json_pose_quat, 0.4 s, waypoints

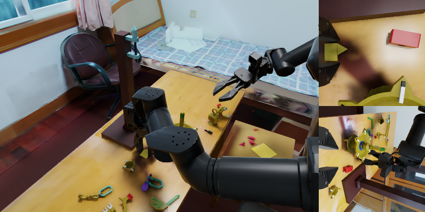R 397 -265 161, 44 82 -37, 90 -39 19, 35. L 556 77 13, -1 1 -100, -100 3 1, 43. Camera 149 592 760, 43 -66 -61, -84 -55 0
{"right": {"position": [0.397, -0.265, 0.161], "rotation": [0.237, -0.662, -0.498, -0.507], "gripper": 0.035}, "left": {"position": [0.556, 0.077, 0.013], "rotation": [0.000, -0.697, 0.717, 0.006], "gripper": 0.043}}

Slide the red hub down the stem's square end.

{"right": {"rotation": [0.243, -0.663, -0.496, -0.506]}, "left": {"position": [0.556, 0.077, 0.012], "rotation": [-0.004, -0.694, 0.720, 0.002], "gripper": 0.034}}
